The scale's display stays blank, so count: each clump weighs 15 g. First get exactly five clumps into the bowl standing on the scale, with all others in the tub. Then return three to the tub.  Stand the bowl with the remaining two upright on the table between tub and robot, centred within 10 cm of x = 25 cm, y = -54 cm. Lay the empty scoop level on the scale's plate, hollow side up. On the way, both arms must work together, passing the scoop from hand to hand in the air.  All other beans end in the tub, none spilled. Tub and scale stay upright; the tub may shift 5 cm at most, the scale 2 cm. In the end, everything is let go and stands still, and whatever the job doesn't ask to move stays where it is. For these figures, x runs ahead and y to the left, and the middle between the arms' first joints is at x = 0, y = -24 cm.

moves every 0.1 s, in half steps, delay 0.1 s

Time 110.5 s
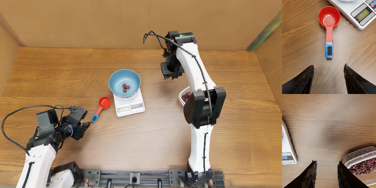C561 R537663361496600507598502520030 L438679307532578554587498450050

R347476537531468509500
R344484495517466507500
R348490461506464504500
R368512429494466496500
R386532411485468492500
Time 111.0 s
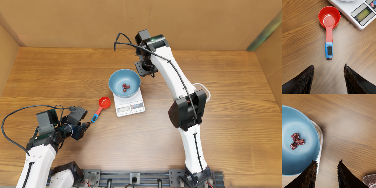C561 R506660363489597519590502543030 L438679307532578554587498450050

R409546426486474494500
R428556444488480494500
R450552466493486495500
R468544475494490496500
R488528490496496497500
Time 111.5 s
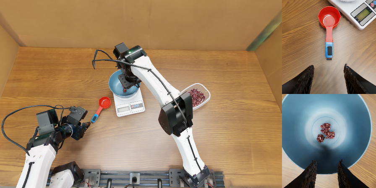C561 R490667351489599512583502556030 L438679307532578554587498450050

R505516502497502499500
R506508504
R503506501
R502506499
hold
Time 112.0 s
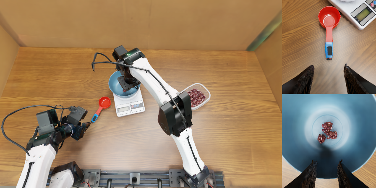C561 R490670350490599511582502557030 L438679307532578554587498450050

hold
hold
hold
R489508510505492502500
R479516521511486504500
R465528533519472506500
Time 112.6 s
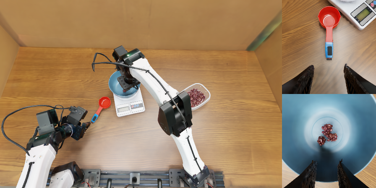C561 R489671352488598513582502557030 L438679307532578554587498450050

R455540540525460506500
R462548536525458501500
R472550534522462500500
R486550518514472497500
R495548504506480495500
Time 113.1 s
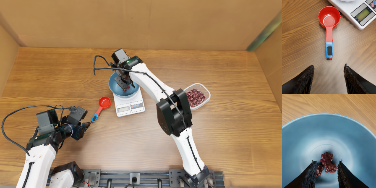C561 R481678363478593528571495571030 L438679307532578554587498450050

R499542494502488495500
R497534495501492497500
R499524494498494496500
R498512496499494498500
R496506497501496497495
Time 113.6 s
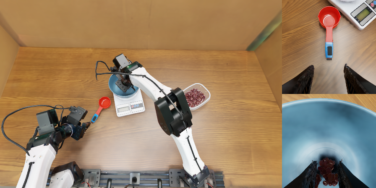C561 R481684363477593529567493574030 L438679307532578554587498450050

R496508497499496498495
R496508497499496498494
R496506497499496498494
R496508497499496498494
R496506497499496498494
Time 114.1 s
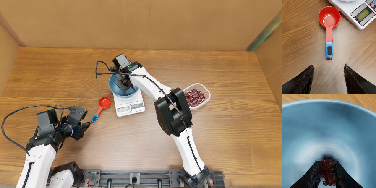C561 R481684363477593529567493574020 L438679307532578554587498450050

R496506497499496498494
R496506497499496498494
R496506497499496498495
R496506497499496498495
R493470503502496499507
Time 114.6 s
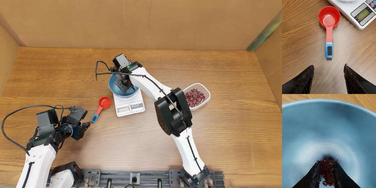C561 R481684363477593529567493574018 L438679307532578554587498450050

R487432511505498502500
R486398513507498505500
R485374516511498508500
R504374509507502505500
R522380505506504504500
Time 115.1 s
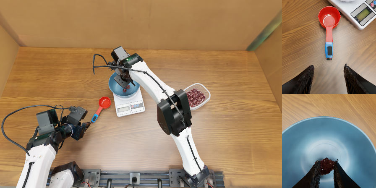C561 R482672362479594527566493575018 L438679307532578554587498450050

R541416502500508500500
R559446503496512497500
R552464506496510497500
R540470505497508499500
R519482506500504500500
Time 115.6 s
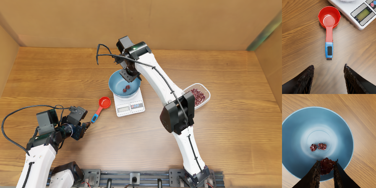C561 R491662360484596522569495572018 L438679307532578554587498450050

R509506500497502499500
R503508501
R503506501
R503506501
R503504501
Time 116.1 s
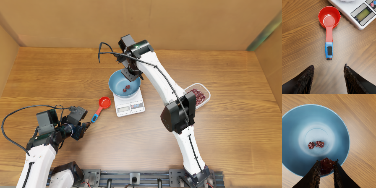C561 R493661360485596522570495571018 L438679307532578554587498450050

hold
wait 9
R522470490501504502500
R544438481501510502500
R577438476495520498500
R594432479495528498500
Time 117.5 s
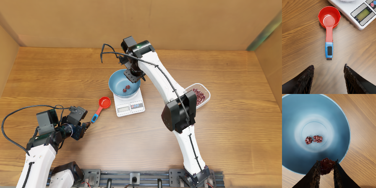C561 R498663358488598516572497569018 L438679307532578554587498450050

R606442480492534497500
R611458477489538496500
R611468477488540497500
R610468475488540497500
R610466475492542497500
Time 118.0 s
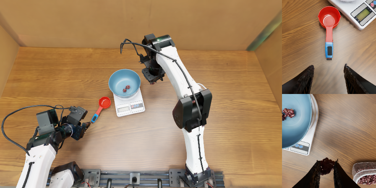C561 R521662354497600503586502551018 L438679307532578554587498450050

R610466475495542498500
R609464478499544498500
R609466483502546499500
R608468481504546498500
R609470478504546498500
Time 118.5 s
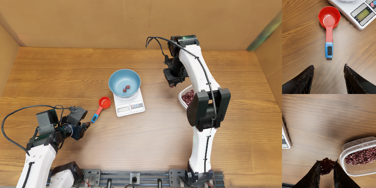C561 R546664350499600492597503524018 L438679307532578554587498450050

R608502479495546498500
R607534482486546498500
R593528486496540497500
R579520488507534497500
R552548488502524499500
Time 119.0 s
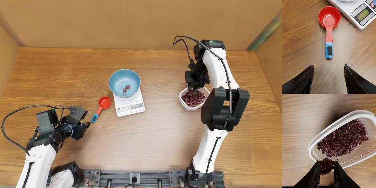C561 R569671346496599486600503493018 L438679307532578554587498450050

R536568487496516500500
R521552492499510498500
R513538494499506498500
R505518496499504498514
R503504501502504499513
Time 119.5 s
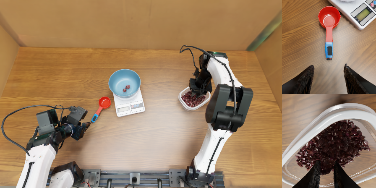C561 R576683344495599485599503485020 L438679307532578554587498450050

R504498503502504499507
hold
R501496502
hold
R501448511508502498500
R503400521516502497500
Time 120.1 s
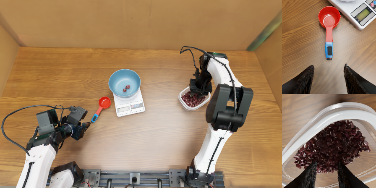C561 R576683343495599484599503484030 L438679307532578554587498450050

R482360527522488496514
R463342529531476496514
R432366520529446499507
R404392518527420500500
R391438508517402503500
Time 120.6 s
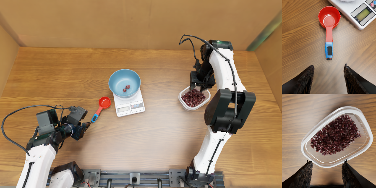C561 R570666345496599488600503498044 L438679307532578554587498450050

R390466498511394504500
R394462500515390504500
R395454504520388504500
R393448505524388504500
R392444506527388505500
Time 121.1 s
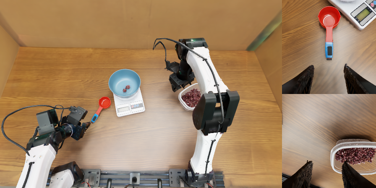C561 R547664346499599490580507560044 L438679307532578554587498450050

R394446500529388504500
R394452496527388505500
R395452495529388504500
R395454493530388501500
R392454492532390502500
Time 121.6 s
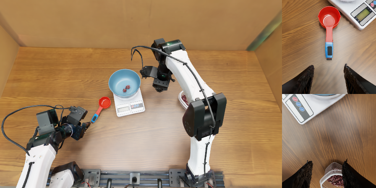C561 R525662346498600502522499598044 L438679307532578554587498450050

R391452491534390501500
R399484484523404498500
R408516480513418496500
R417526471509434496500
R423528469506448495500
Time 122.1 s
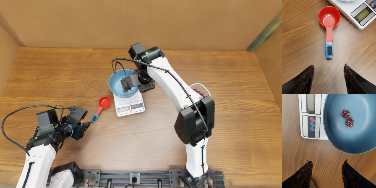C561 R503662345493599513462485591044 L438679307532578554587498450050

R440524469503462496500
R454516473501474497500
R484506490502488499500
R502500504502498499500
R504498505
